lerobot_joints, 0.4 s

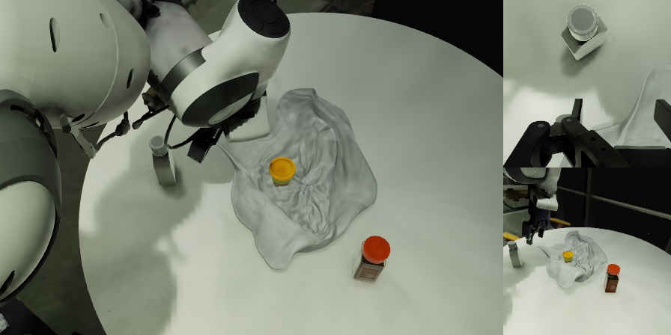R joints 20 30 -7 -109 29 136 69, 594 195 130, -7 29 -95, 98 22 -1, 68. Camera 249 -186 873, 40 33 -85, 63 -78 0
{"j1.pos": 20.0, "j2.pos": 30.4, "j3.pos": -7.3, "j4.pos": -109.2, "j5.pos": 29.5, "j6.pos": 135.5, "j7.pos": 69.1, "grip.pos": 82}

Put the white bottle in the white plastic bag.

{"j1.pos": 33.2, "j2.pos": 25.9, "j3.pos": -12.3, "j4.pos": -114.9, "j5.pos": 17.1, "j6.pos": 140.2, "j7.pos": 87.6, "grip.pos": 82}
